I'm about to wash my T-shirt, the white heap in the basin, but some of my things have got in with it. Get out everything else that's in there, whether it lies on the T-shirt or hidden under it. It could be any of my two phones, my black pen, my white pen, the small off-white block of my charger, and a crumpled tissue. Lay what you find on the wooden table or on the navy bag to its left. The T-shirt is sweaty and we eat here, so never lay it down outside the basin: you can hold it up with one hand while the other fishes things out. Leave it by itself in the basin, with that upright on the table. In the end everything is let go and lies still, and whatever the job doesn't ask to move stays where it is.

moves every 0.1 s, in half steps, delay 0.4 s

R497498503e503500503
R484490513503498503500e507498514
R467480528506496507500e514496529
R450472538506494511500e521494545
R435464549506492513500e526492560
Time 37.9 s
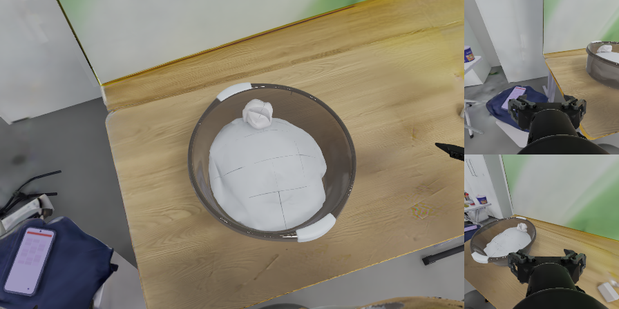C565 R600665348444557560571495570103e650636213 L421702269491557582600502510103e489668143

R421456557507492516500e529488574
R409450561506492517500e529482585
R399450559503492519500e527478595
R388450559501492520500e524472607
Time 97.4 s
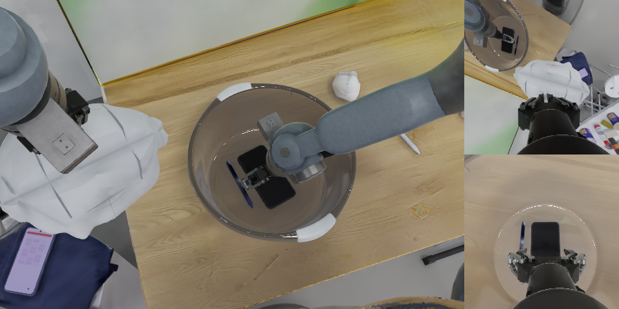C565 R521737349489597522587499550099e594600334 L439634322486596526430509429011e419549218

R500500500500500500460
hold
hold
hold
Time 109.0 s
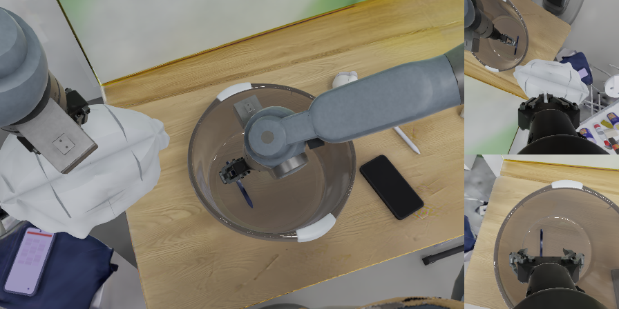C565 R508710341490597523588498548099e595593333 L439634322486596526430509429010e419549218

R497520497e507542505
R497516497
R496512499
R498510499
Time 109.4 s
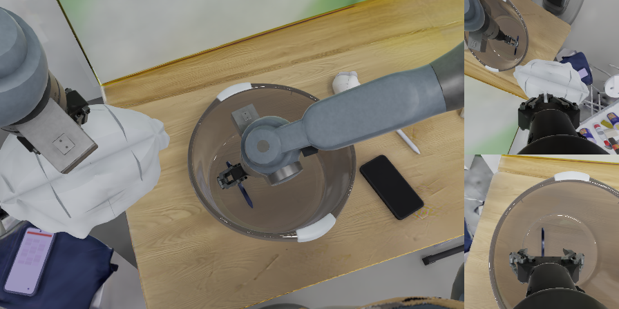C565 R507716340490597523588498547099e594598334 L439634322486596526430509429010e419549218

R498510499e506528500
R498512499e508532501
R499510497
R501504498
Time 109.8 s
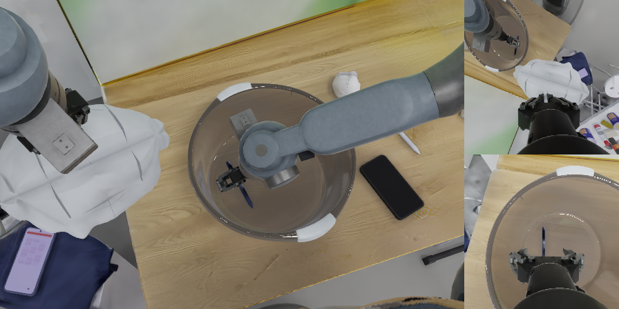C565 R506719340490597523589498546099e594605335 L439634322486596526430509429010e419549218

hold
hold
hold
R494522509500500500460
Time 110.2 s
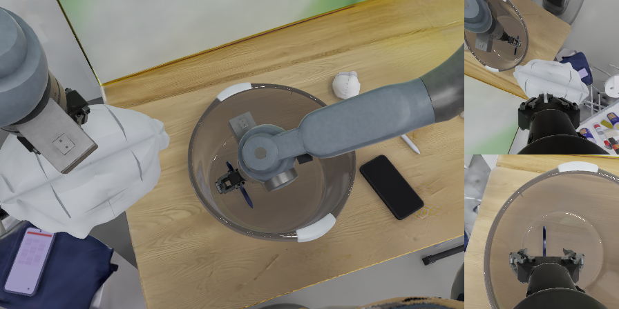C565 R506721340490597523589498546099e595608335 L439634322486596526430509429010e419549218

R489540517500498500460
R491544518500498500460
R497536512500500500465
R500530506500500500477
R499526502500500500487e496522500
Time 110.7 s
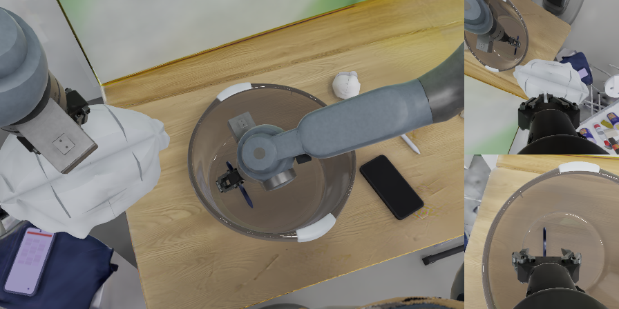C565 R505722341489597523589498547091e594609335 L439634322486596526430509429010e419549218

R499518502e497516501
R500514500
R499512502
R500514500
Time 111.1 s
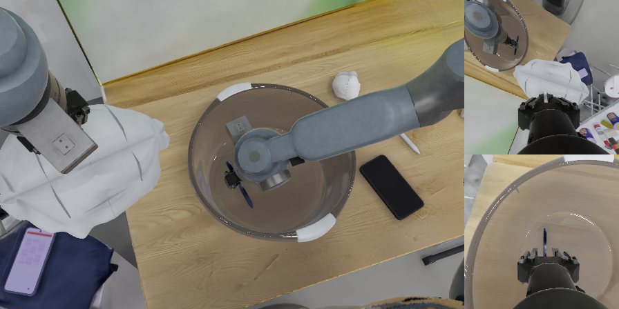C565 R504730343489597524588498547038e592613336 L439634322486596526430509429010e419549218

R500512500
R498512499
R501512498
R501510498
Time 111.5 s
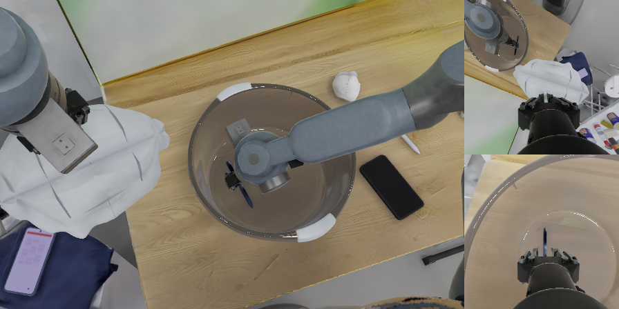C565 R504733343489597524588498547037e592615336 L439634322486596526430509429010e419549218

R500506500
Re493492501
hold
hold
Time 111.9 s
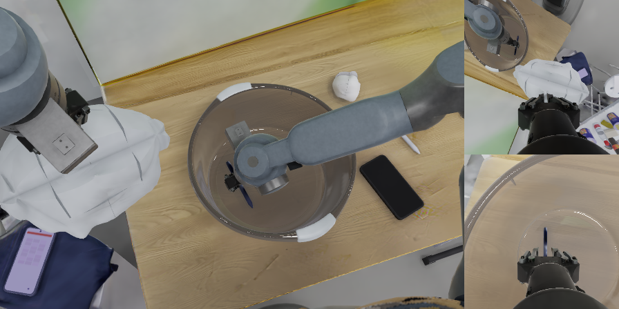C565 R504735343489597524588498547037e591617336 L439634322486596526430509429010e419549218

hold
hold
R500500500498500499465
R500500500498500499465
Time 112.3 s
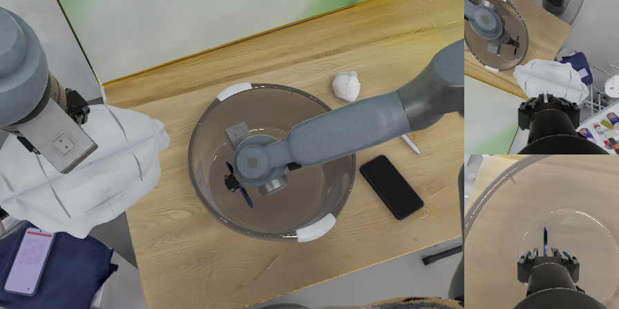C565 R504736343489597524588498547036e590616336 L439634322486596526430509429010e419549218

R502500501500500500475
R500500500500500500491
R500500500500500500491
R500500500500500500491
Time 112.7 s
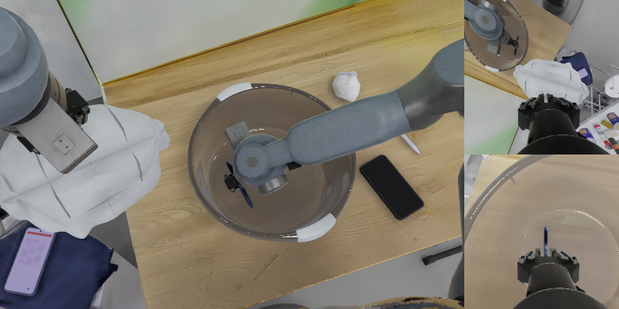C565 R504736343489597523588499547018e590616336 L439634322486596526430509429010e419549218

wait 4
R508454501
R514408501
R510378506
R509380504
R511382504
R511382504e544460481
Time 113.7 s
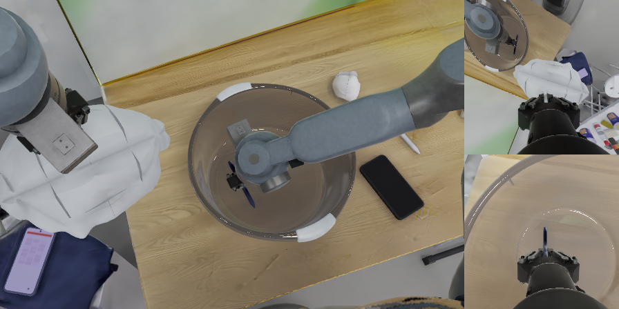C565 R506731343490597522588498547011e592613336 L439634322486596526430509429010e419549218

R525388512e555466475
R540398518
R553434528
R558466532
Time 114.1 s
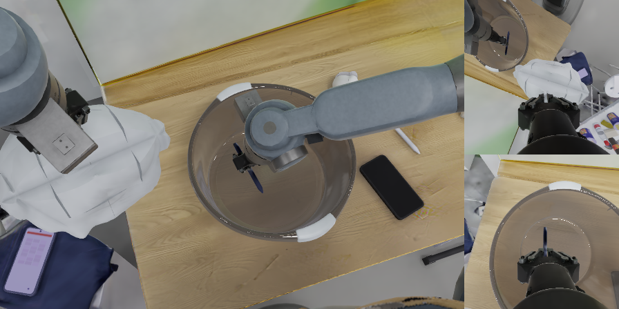C565 R509710344490597522588498547011e600602333 L439634322486596526430509429010e419549218

R565484530
R538490517
R538494519e530490478
R551498525e540490469
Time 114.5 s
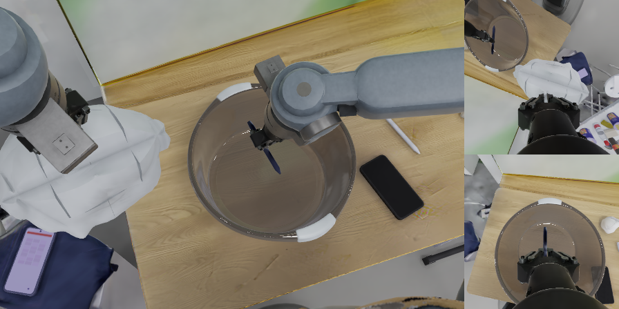C565 R518691348489597523588499547011e614596326 L439634322486596526430509429010e419549218

R569498536
R542498523
R540498523
R551496529
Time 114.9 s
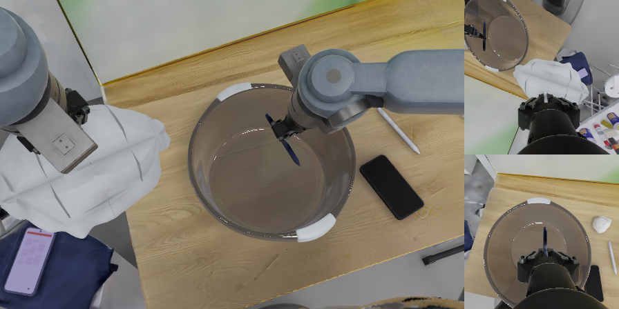C565 R528690352489597523588499548011e623596321 L439634322486596526430509429010e419549218

R569498536e536472458
R542498523e515458474
R545494527
R555496530
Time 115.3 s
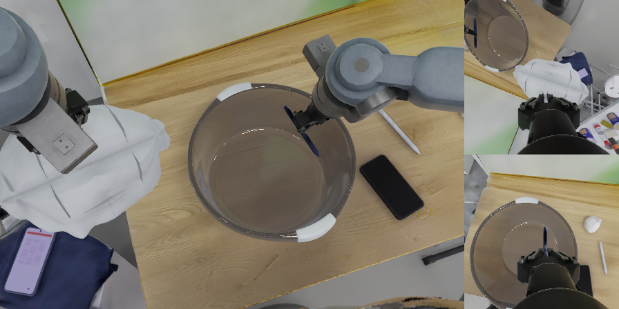C565 R537690357489597523588499548011e630597316 L439634322486596526430509429010e419549218

R574494542
R548492530
R549494528e485446479
R555496529e479440477
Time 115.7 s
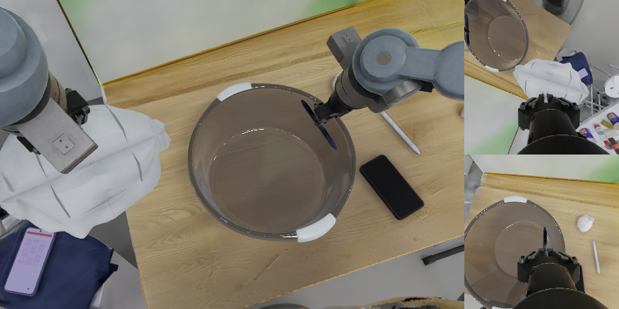C565 R548690362488597522588500548011e634587308 L439634322486596526430509429010e419549218

R574496540
R547496527
R546500525e488474491
R553502530e487474490
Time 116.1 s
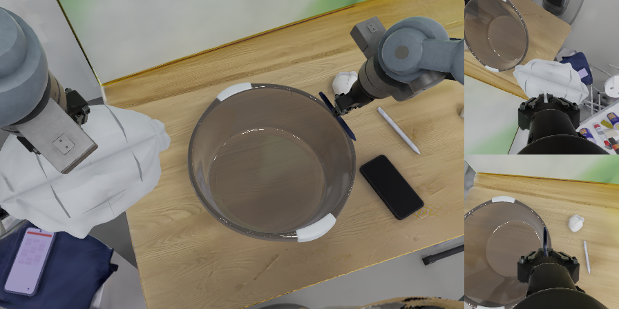C565 R559690367488597522588500548011e632573303 L439634322486596526430509429010e419549218

R572504540
R543502526
R539516522e480484507
R543530526e470482516
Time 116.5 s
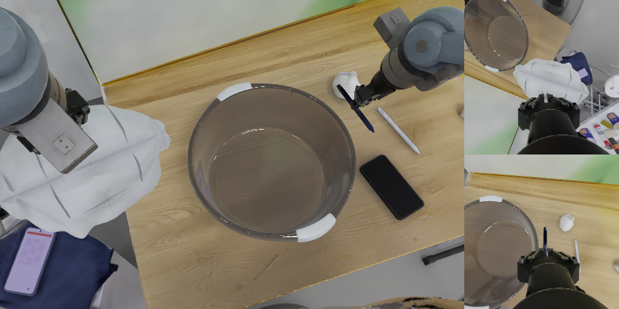C565 R569690372489597522588499548011e630567300 L439634322486596526430509429010e419549218

R564542530
R538528517
R523538512e468494526
R518554514e454494540
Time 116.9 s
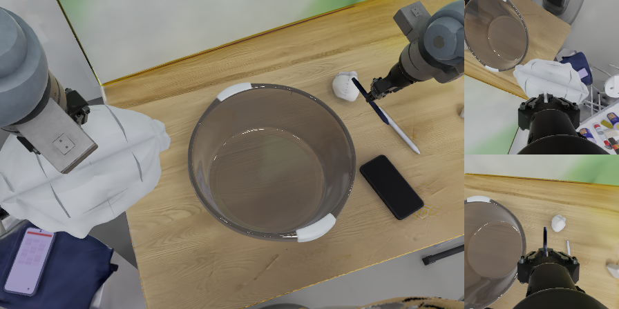C565 R579692378488597523588499548011e628565299 L439634322486596526430509429010e419549218

R531572508
R519548506
R509546506e472512532
R503558510e465518540
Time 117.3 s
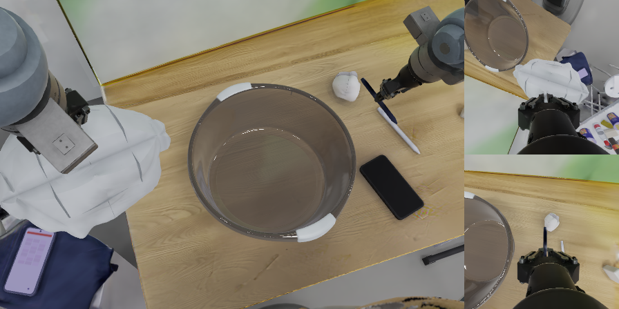C565 R585698382488596524588499547011e625565303 L439634322486596526430509429010e419549218

R513576501
R507552499
R503544503
R501546507
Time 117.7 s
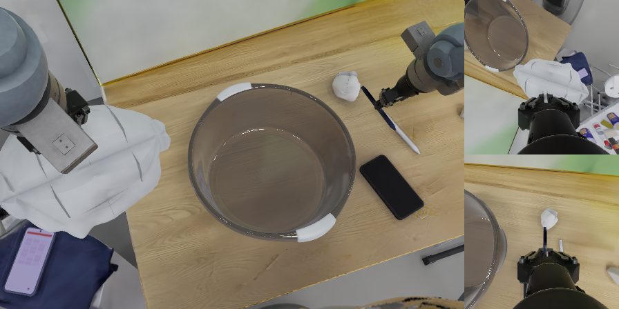C565 R588709383488596524588499547011e620567309 L439634322486596526430509429010e419549218

R506552502
R505542504
R502530505
R501524503
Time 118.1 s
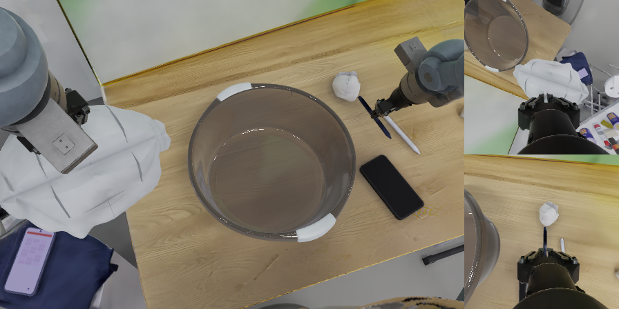C565 R590722384489597523588499547011e617574316 L439634322486596526430509429010e419549218

R499520502
R499518502
R499514502
R499512504
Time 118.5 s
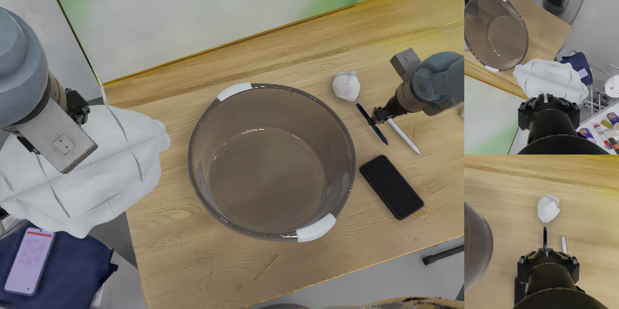C565 R591730384489597523588499547011e616579320 L439634322486596526430509429010e419549218

R499512504
R499512502
R499510502
R499508504
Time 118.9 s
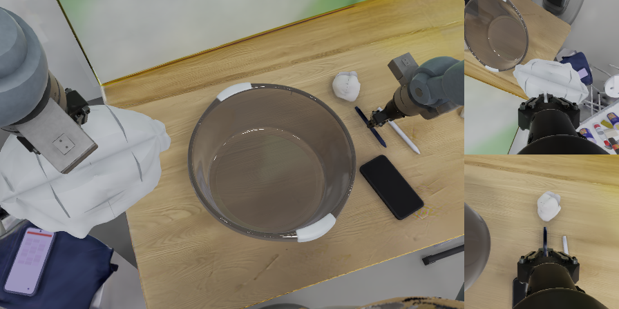C565 R591733383489597523588499547011e615581321 L439634322486596526430509429010e419549218

R499504504
hold
hold
hold
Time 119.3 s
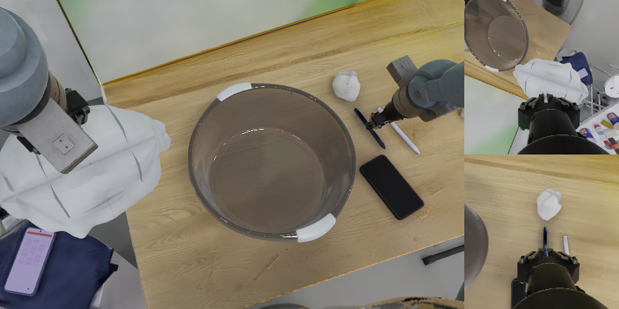C565 R591735384489597523588499547011e615583322 L439634322486596526430509429010e419549218

hold
hold
hold
R500498500500500500530 L530500506500504500490
R500494500500500500530 L558498510500508500490
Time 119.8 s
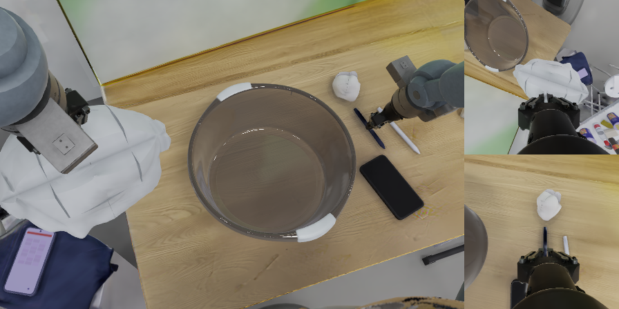C565 R591735384489597523588499547011e615583322 L439634322486596526430509429010e419549218

R500494500500500500525 L566498513503510499490
R500492500500500500508 L564502513501510498490
R501492496 L568502512500510500490
R501492498 L564500513500510500490
R501478496 L562500512500510500490
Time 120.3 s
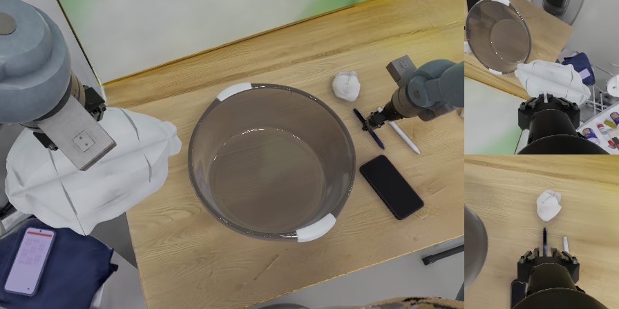C565 R591735384489597523588499547035e615583322 L446634324487595527428510431010e422547221

R501464496 L568502514500510500490
R500462500 L563500514501510498490
R504462500 L561498514501510498490
R509460499 L567498516501510498490
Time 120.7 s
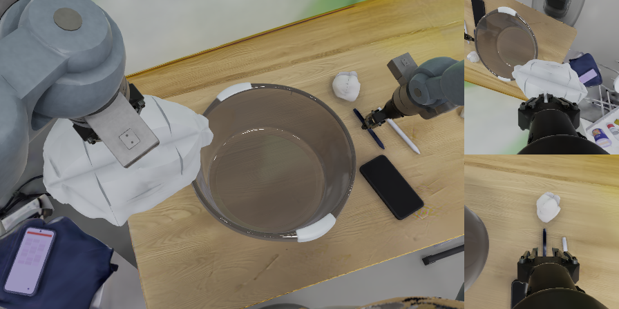C565 R591733385489597523588498547039e615582321 L458634326489595528423510437010e426544226

R508464501 L566498513500510500490
R510464502 L561500514500508500490
R514462501 L567500516503510499490
R514464503 L563498514503510499490e514506536
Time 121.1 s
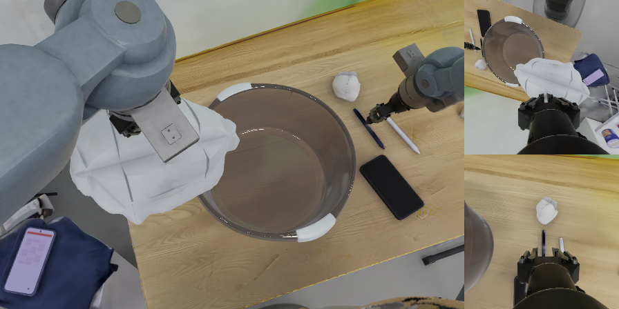C565 R592726385489597523588498547039e616577318 L471634329491595528419510442010e432542231

R514464503e487470488 L564498513500510500490e512510539
R516462504e483468489 L569500515500510500490
R515464506 L563500514501510498490
R517464507 L561498514501508498490
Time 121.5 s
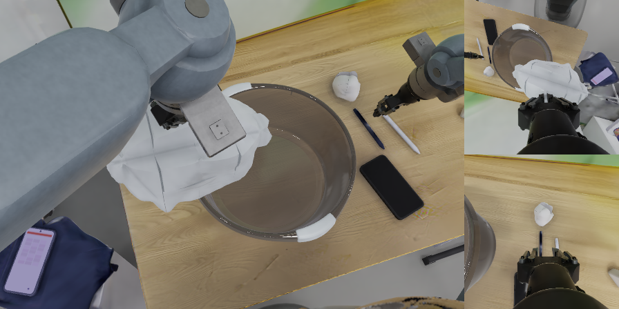C565 R594718386489597523588498547039e618572314 L484634331493595530415510448010e438541238

R519460506 L567498516501510498490e516514545
R516462509e480470490 L566498513500510500490e512518546
R516462509e473470493 L561504514499510497490
R519460507 L569506515501512498490
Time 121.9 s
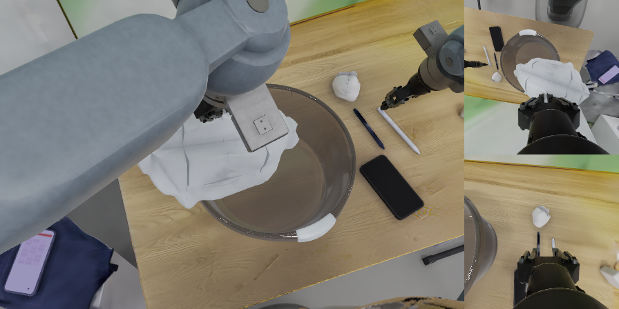C565 R597712386489597523588499547039e616567312 L496634334495595530412510454010e442542245

R519464507 L561506514501510498490
R509480504 L551524512500508500490e511526548
R504494501e474488505 L547544512500508500490e505538558
Re468488509 L543548504498506499490
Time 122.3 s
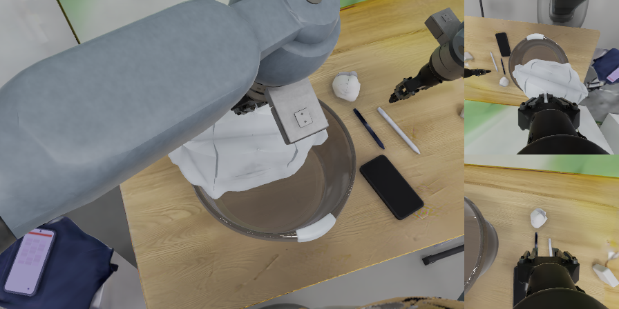C565 R600704388489597523588499547039e613563310 L509635336498595530409510460010e446544253

R503500497 L527552502
R504502495 L514562503e489540539
L505566498498502499490e481548542
L507568492
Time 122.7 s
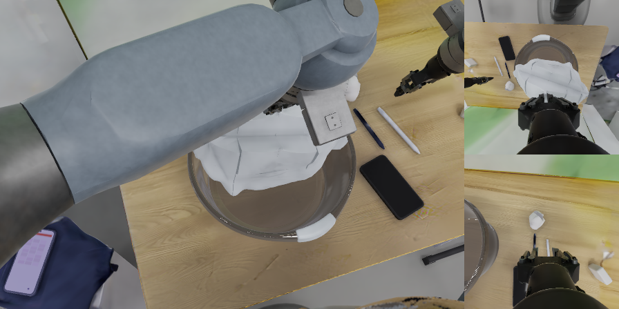C565 R601700389489597523588499547039e612560309 L519641339499595530407510466010e450549262

Re478492506 L504566500
Re475492507 L499564497e486546535
L500568494499502502490e482556540
L506570496
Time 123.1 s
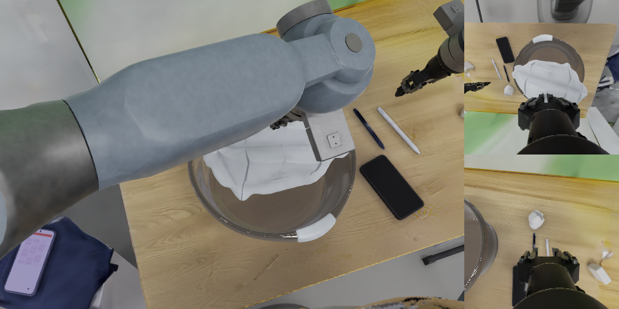C565 R602701389489597523588499547039e610560310 L522651339500595530406510467010e450555269

L505564493
L501566496e487554532
Re481494505 L500570500498502499490e482568534
Re481494505 L502568494
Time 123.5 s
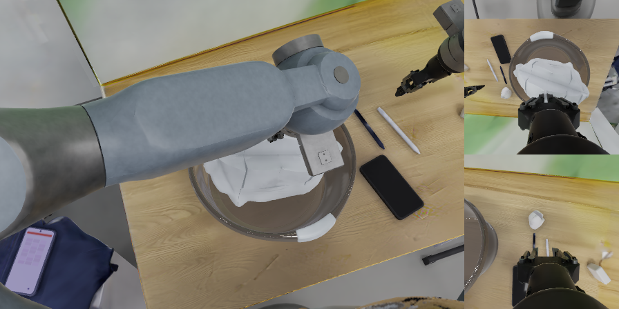C565 R602700389489597523588498547039e607559310 L522665340500595531406511468010e448564276

L496554516
L493550534
L487548544e486568525
L485542548e482576523
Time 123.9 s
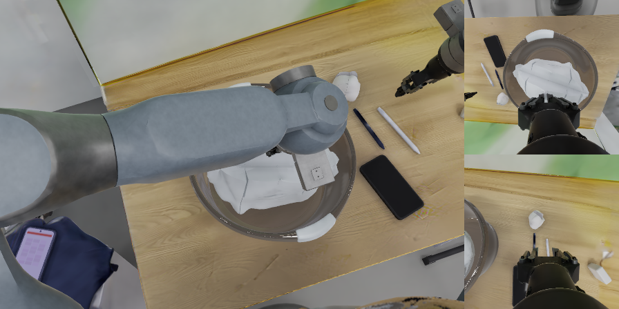C565 R602701388489597523588499547039e606558311 L523677340500595531406511469010e446573282

L490542541
L493538540
L495524524e494544510
Re486496503 L495524517e488552508
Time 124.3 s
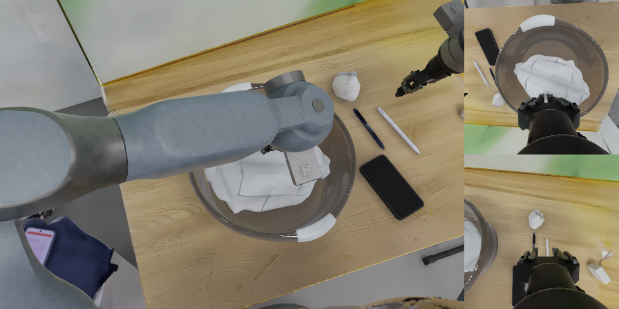C565 R602701388489597523588498547039e605558311 L521687346500595531405510470010e446582286

Re486496503 L498526516
L494528519
L494516515
L496514511e490540503
